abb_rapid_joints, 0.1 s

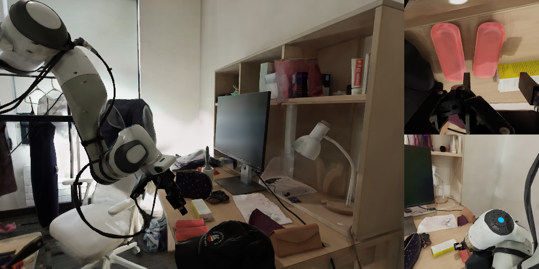R joints 64 40 -43 -138 4 189 55, 569 126 76, 48 -20 -85, 41 91 2, 62. Camera 243 -501 432, 54 83 -12, 84 -54 1
MoveAbsJ [64.1,39.6,-43.1,-137.7,3.7,189.1,54.7], vmax, fine, tool0;
g_MoveTo 62.4;

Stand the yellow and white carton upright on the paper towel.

MoveAbsJ [54.0,33.1,-35.8,-135.2,4.9,181.9,55.3], vmax, fine, tool0;
g_MoveTo 75.9;
